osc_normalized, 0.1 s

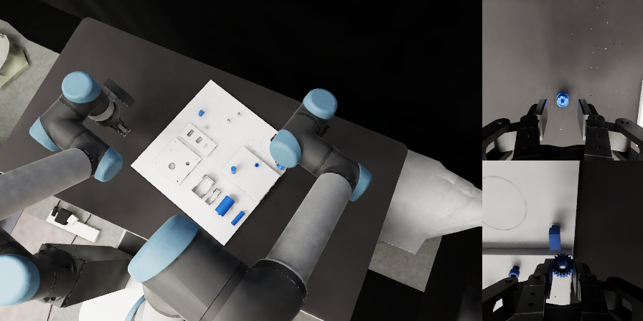R 554 -249 79, -32 8 -94, -27 -96 1, 19. L 471 259 53, 0 0 -100, -30 -96 0, 30. Camera 269 -231 1130, 22 9 -97, 39 -92 0

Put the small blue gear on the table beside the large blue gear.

[-0.005, -0.014, -0.006, 0.010, 0.029, 0.001, 0.99, 0.000, 0.000, 0.000, 0.000, 0.000, 0.000, 0.29]
